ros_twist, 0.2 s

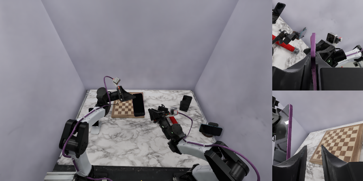R 343 -79 260, 88 39 27, 47 -69 -55, 27. L 402 41 330, 25 -96 14, -58 -3 82, 8. Camera -87 21 884, 70 0 -71, 0 -100 -1

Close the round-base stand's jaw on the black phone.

right_twist: {linear: {x: -0.060, y: -0.076, z: -0.137}, angular: {x: -0.76, y: 0.26, z: -1.09}}
right_gripper: {position: 0.026}
left_twist: {linear: {x: -0.015, y: -0.163, z: 0.051}, angular: {x: 0.18, y: -0.91, z: -0.57}}
left_gripper: {position: 0.000}
